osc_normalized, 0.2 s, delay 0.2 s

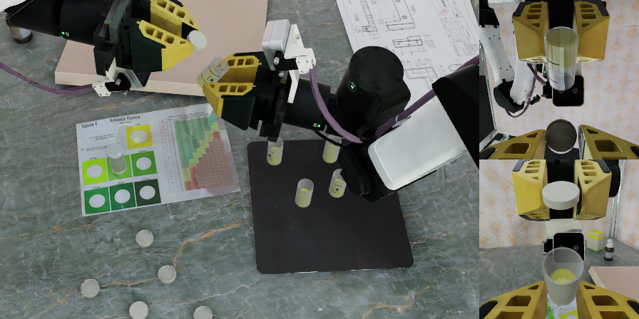R 356 26 167, 21 97 10, 98 -21 -2, 19. L 362 56 228, -21 -97 -11, 98 -21 -1, 22. Camera -112 2 711, 55 -1 -83, 0 -100 1

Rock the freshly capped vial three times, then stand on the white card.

[0.001, -0.002, 0.007, 0.004, -0.004, -0.004, 1.00, -0.003, -0.002, -0.001, 0.000, 0.000, 0.000, 1.00]
